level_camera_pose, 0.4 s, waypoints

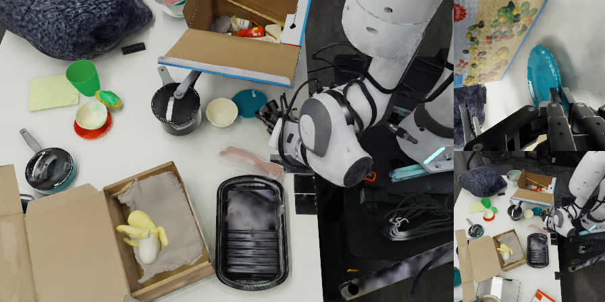R 63 828 530, -46 53 71, 31 85 -43, 8. Camera 854, -3 89 46, 100 3 0
R516707383454553571531585457008

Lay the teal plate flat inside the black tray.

R515708383453554570531584455005
